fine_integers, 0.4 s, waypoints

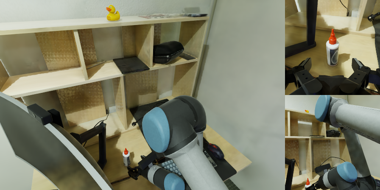R 491 239 125, 85 20 -49, 23 -97 -1, 85. Camera 68 422 867, 73 -39 -55, -47 -88 0
49071,23928,12530,-25989,-2953,-15102,8486

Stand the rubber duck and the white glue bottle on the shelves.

54012,24694,9530,-26048,-2921,-15151,7790
